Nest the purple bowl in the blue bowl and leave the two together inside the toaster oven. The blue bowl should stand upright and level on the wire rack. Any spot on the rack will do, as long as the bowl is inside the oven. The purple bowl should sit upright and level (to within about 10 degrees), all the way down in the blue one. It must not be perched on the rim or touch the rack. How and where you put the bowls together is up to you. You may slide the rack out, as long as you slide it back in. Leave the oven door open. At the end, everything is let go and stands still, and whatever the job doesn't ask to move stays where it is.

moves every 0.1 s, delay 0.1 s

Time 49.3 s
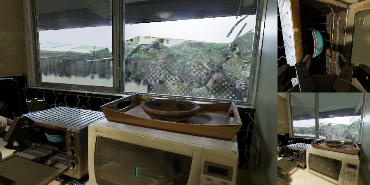C509 R384584445531557576479582447066

R499496497500501500513
R499498498
R499499499
hold
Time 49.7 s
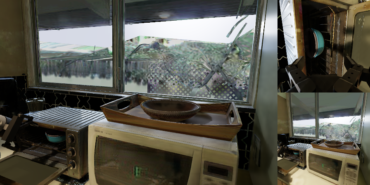C509 R384583444532557576479582447084

hold
hold
hold
hold
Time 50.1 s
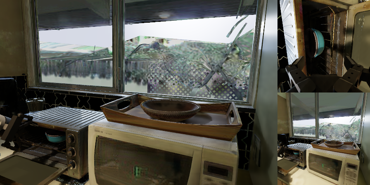C509 R384582444532557576479582447084

hold
hold
hold
hold
